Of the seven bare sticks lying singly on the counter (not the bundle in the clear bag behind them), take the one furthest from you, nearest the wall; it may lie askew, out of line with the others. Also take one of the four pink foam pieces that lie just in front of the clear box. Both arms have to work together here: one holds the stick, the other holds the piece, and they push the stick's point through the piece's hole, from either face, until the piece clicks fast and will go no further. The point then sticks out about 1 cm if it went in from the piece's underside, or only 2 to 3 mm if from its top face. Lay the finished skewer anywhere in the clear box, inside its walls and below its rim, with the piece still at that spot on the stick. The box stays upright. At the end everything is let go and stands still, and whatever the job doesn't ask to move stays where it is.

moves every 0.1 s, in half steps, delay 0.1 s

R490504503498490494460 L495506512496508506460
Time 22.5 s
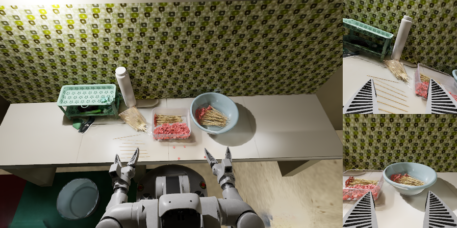C558 R568775366493536593600499508119e561735203 L442774358496535593593467517119e462736197

R480508507499480486460 L493512522489518511460
R469510512499472480460 L496508538487526515460e396592556
R463514514497468478460 L497506548487530517460e371600580
R461516514495466476465 L497506552487534521460
R463514514497466476489 L493508552485534521471
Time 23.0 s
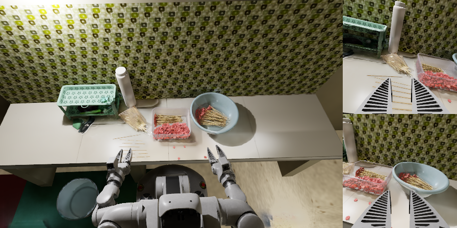C558 R561777368478540589594484530029e573741208 L438780364508548587598481501027e442749210

R463512516497466476500 L491510550485532521488
R465516516497466476500 L489510549485532521500
R465514516497464476500 L485512547485532521500e344466603
R465514514497464476500 L481512545485532521500e340426593
R465514516497466476500 L473518542482530525500
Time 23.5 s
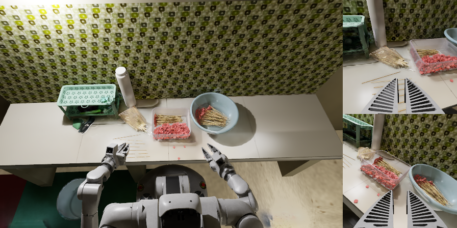C558 R552781371463547580578469555030e591749219 L437784374522561576597494478014e413754235

R467516516498466474500 L475516545482530525500
R471514516498466474500 L477516543483530523500
R471514516500466474500 L477516543485532523500e414364591
R471514518500466474500 L475514545485530523500e430348592
R467516516497466476500 L474518540483530523500
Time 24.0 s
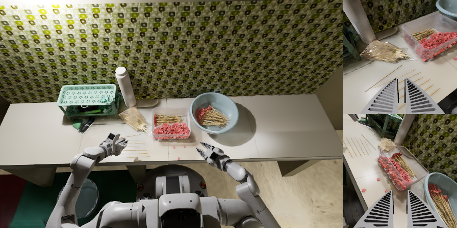C558 R543785374451559564547456577030e612751243 L433792383528578556586505450014e387726260

R469514516497466476500 L471512544485530523500
R469514516497466476500e561468616 L467506552486530525500
R471514518500466474500e555460617 L462494560490530525500
R473512520500466474500 L458482574492530526500
R473508522500466474500 L465480580492534526500e515510611
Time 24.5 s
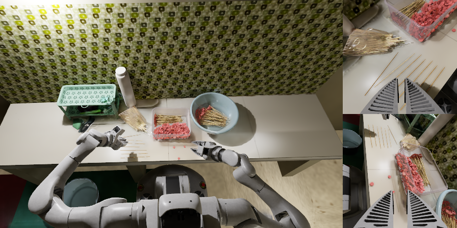C558 R534791376448572546513454588030e625745269 L429803387525591534570507429014e384705285

R474504527502466474500 L475484581489536523500e523514618
R478500533504466474500 L485488577489536523500e531504618
R478494537505466476500 L493486578491534519500
R477486545507468476500e468510600 L496492566491532517500
R469486542505466478500e456516598 L495506554489530517500
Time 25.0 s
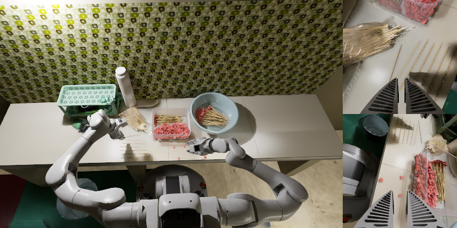C558 R528798377455584528476458587030e626739296 L424808398514598513544506411014e391706309

R462490536503466480500 L495516544487530519500e551476585
R464492536503466480500 L498524538487532519500e557466586
R462498528501466480500 L497514542493526516500
R464504526501466478500e450480591 L500516536495520512500
R465508524499466478500e460452596 L501516516496510506500
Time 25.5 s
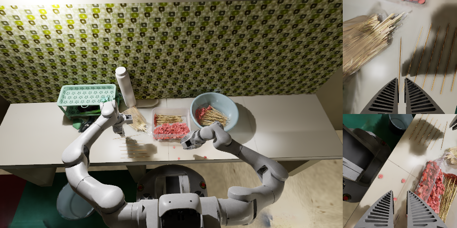C558 R520803380466593513443468576030e614740317 L422816404501600500522500402014e401702326

R470498536503466478500 L502502508
R470496538503466478500 L500496504e504472508
R468502528501466478500 Le506468508
R470502530501466478500 L497484516
R470506526501466478500 L497488512
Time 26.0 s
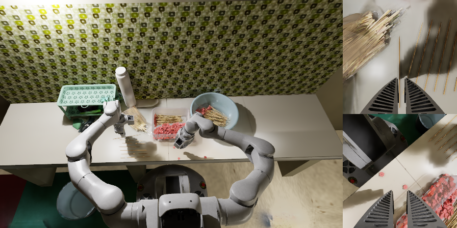C558 R514809384483598503419484556030e602729336 L423817405500600499521499402014e405700329

R475512523501468480500
R479510517501472484500 Le506472506
R483510511501476486500e448462535 Le508466508
R490510507501484490500e462466526 L501484514
R487504511500490496500 L502496502
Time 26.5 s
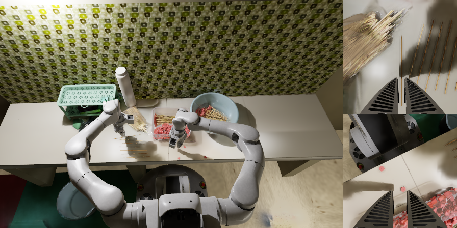C558 R510813386497600501407497537030e589720347 L422816406500600500521500402014e405696330

R492506506500494498500 L500504494
R496510502500494496500e485474511 L500504494e508476508
R498512502500494496500e485466513 Le510472509
R493500510 L501490510
R492502508502496498500
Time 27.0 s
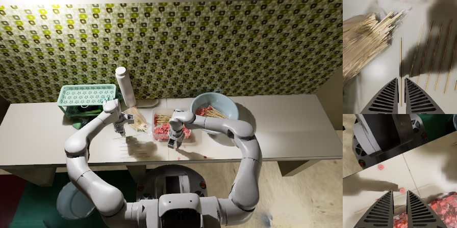C558 R509816387499600500406499533030e585715350 L423816405500600500520500402014e406694331

R496504502e488482507 L496504496
Re494482506 L496504496
R498494506
hold
hold
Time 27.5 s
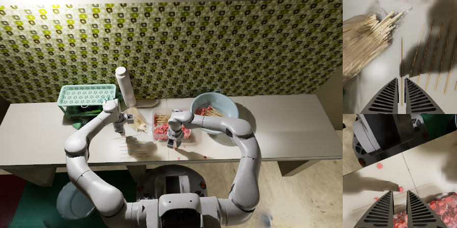C558 R509816387500600501405500532030e584713350 L422816405500600500521500402014e406693331

hold
hold
hold
R498506500 L504506500
R498512500 L506512498
R498516498 L506518496
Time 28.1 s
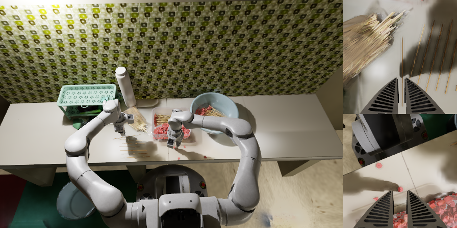C558 R508817388500600501405499532030e583712351 L423817405500600500520500402014e407693332

R500520496e490476507 L504520494
R500520498e487468509 L502520496e510494509
R493502512 L502520496e512492509
R494506508 L504508508
R500512502 L504508504
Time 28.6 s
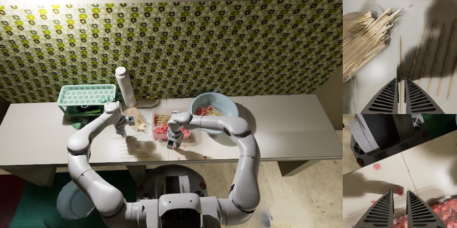C558 R508820387500600501405500532030e582709352 L424821405500600500521500402014e408693333

R500512500e492482506 L500510498
R500512498e490478505 L500512494
R496500508 L500512496
R498502504 L500512496
R500506500 L500512496e508494506
